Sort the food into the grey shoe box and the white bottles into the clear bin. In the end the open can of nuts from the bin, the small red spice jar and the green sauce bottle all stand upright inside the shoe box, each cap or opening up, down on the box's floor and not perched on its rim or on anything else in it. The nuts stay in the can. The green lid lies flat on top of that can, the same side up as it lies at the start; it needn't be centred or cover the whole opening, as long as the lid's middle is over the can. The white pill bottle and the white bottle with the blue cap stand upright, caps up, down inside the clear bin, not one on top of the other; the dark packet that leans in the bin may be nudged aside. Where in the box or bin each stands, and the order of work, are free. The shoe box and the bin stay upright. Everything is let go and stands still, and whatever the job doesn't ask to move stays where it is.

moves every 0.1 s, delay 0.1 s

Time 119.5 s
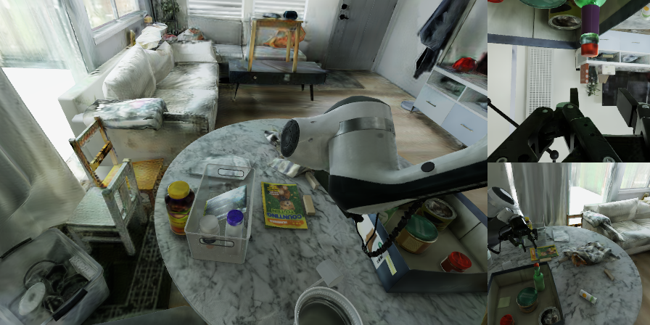C539 R604590360588539526471501596045e613495274

hold
hold
hold
hold
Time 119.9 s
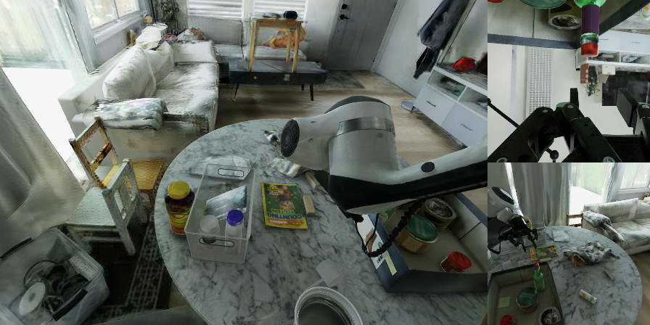C539 R604590360588539526471501596045e613495274

hold
hold
hold
hold
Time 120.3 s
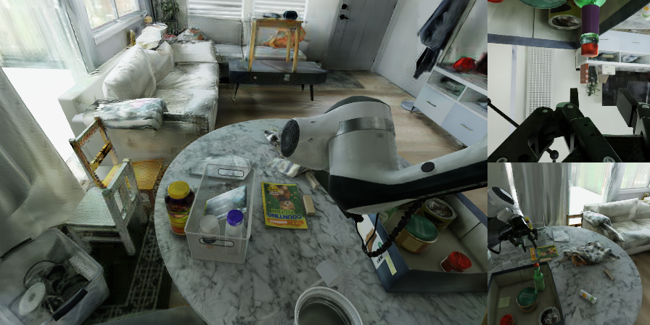C539 R604590360588539526471501596045e613495274

done
